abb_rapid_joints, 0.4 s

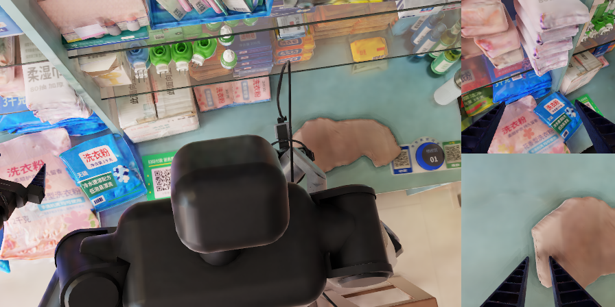R joints 4 -19 34 -94 13 64 -51, 230 -231 35, 34 -19 -92, 1 -98 20, 31. L joints 51 43 43 -125 110 48 145, 253 406 396, 76 -33 -56, -39 -92 2, 103. Camera -5 -16 1628, 16 -3 -99, -15 -99 0
T_ROB_R: MoveAbsJ [4.2,-19.3,33.5,-94.2,12.8,64.2,-51.1], vmax, fine, tool0;
T_ROB_R: g_MoveTo 31.2;
T_ROB_L: MoveAbsJ [51.3,43.2,43.1,-125.2,109.6,47.6,144.9], vmax, fine, tool0;
T_ROB_L: g_MoveTo 103.4;

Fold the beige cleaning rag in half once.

T_ROB_R: MoveAbsJ [3.2,-19.6,34.5,-92.2,12.7,63.1,-49.9], vmax, fine, tool0;
T_ROB_R: g_MoveTo 0.0;
